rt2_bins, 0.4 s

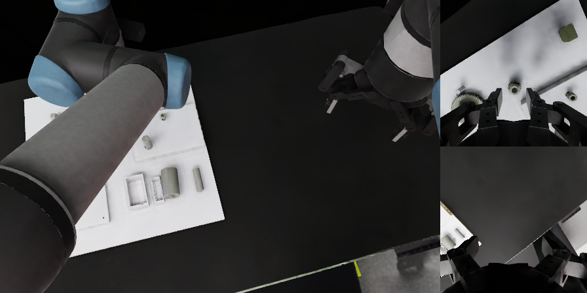R 334 -251 306, 1 1 -100, -67 -74 -2, 85. L 624 88 59, 0 0 -100, -52 -85 0, 34. Camera 149 4 760, 40 -11 -91, -26 -96 0

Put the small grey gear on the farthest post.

0 128 128 128 128 128 128 0 127 128 115 128 128 128 154
